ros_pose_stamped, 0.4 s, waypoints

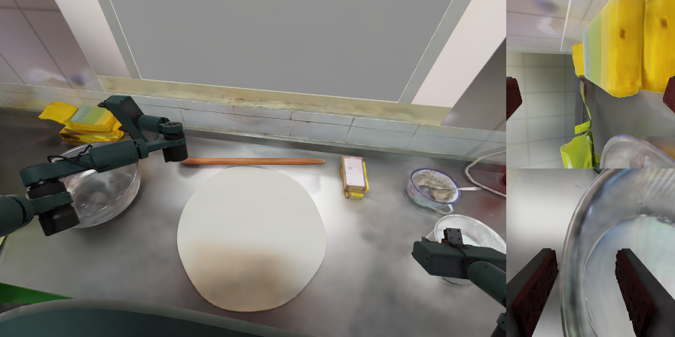R 474 -382 69, 68 -9 -73, 1 -99 14, 34. L 684 571 164, 30 92 -23, 2 -25 -97, 85. Base. Head 10 50. Camera 158 11 648, 63 12 -77, 18 -98 -1
right_pose: {position: {x: 0.4738, y: -0.3824, z: 0.0685}, orientation: {x: 0.928, y: 0.032, z: 0.365, w: 0.064}}
right_gripper: {position: 0.0342}
left_pose: {position: {x: 0.6845, y: 0.5708, z: 0.1636}, orientation: {x: -0.781, y: 0.085, z: -0.127, w: 0.606}}
left_gripper: {position: 0.0855}
base: {forward: 0.0000, left: 0.0000, turn_left: 0.000}
head: {pan: 0.176, tilt: 0.872}

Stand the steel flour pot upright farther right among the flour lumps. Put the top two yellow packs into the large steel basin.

right_pose: {position: {x: 0.4739, y: -0.3825, z: 0.0686}, orientation: {x: 0.928, y: 0.034, z: 0.365, w: 0.065}}
right_gripper: {position: 0.0348}
left_pose: {position: {x: 0.6874, y: 0.5616, z: 0.1385}, orientation: {x: -0.752, y: 0.107, z: -0.087, w: 0.645}}
left_gripper: {position: 0.0856}
head: {pan: 0.174, tilt: 0.871}
